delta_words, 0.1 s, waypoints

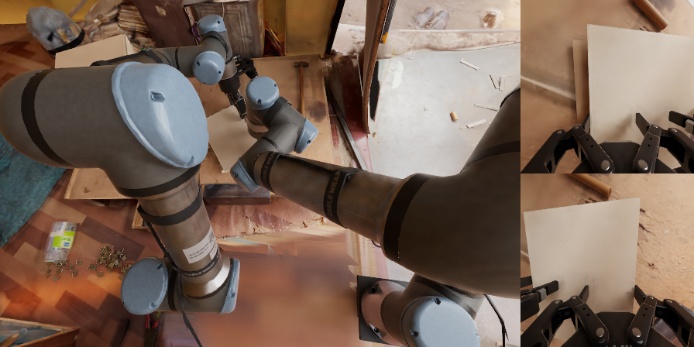R -59 685 414, -10 98 18, 48 21 -85, 88. L -137 687 553, 9 98 -16, 49 -18 -85, 88. Camera 1005, -7 92 39, 100 8 0

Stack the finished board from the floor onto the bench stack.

R left 21 down 7 away 21 tipleft 1 L left 17 down 11 away 15 tipnear 1
